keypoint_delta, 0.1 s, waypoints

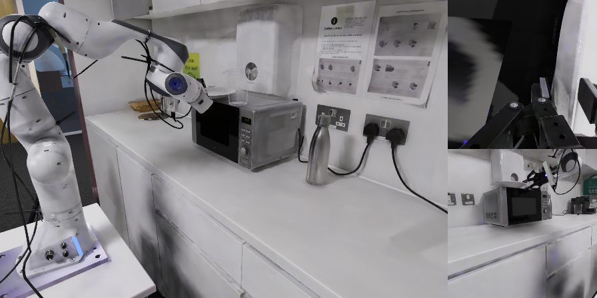R -81 214 1215, 20 29 93, 3 -96 29, 32. Camera 483, 0 35 94, 100 0 0

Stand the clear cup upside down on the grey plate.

R500498500495505500496496502
